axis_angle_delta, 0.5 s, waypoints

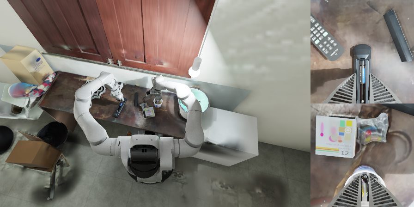R 560 -56 59, 1 -1 -100, 94 34 0, 13. L 554 279 73, 8 -3 -100, -35 -94 0, 25. Camera -200 -41 1403, 49 0 -87, 2 -100 1

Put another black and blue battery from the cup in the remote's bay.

right position: -0.3 0.6 2.3; rotation: 0.99 0.11 0.03 0.6; gripper: 1.1
left position: 0.0 0.0 0.0; rotation: 0.59 -0.79 0.17 0.1; gripper: 2.7
